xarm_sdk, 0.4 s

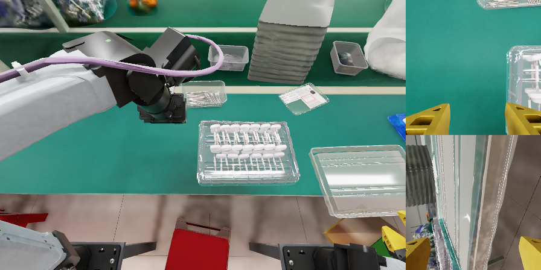R 89 -509 39, 90 10 -42, -42 -10 -90, 71. L 330 86 186, 40 1 -91, 1 -100 0, 42. Camera 59 -6 560, 49 1 -87, 1 -100 0
right.set_servo_cartesian([89.0, -509.2, 39.5, -115.2, -2.7, -82.1])
right.set_gripper_position(647)
left.set_servo_cartesian([329.9, 85.7, 185.7, -179.7, -23.8, 0.3])
left.set_gripper_position(385)

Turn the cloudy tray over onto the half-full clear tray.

right.set_servo_cartesian([93.2, -513.2, 24.3, -110.6, -0.2, -86.8])
right.set_gripper_position(643)
left.set_servo_cartesian([329.8, 85.7, 185.7, -179.6, -23.7, 0.2])
left.set_gripper_position(390)
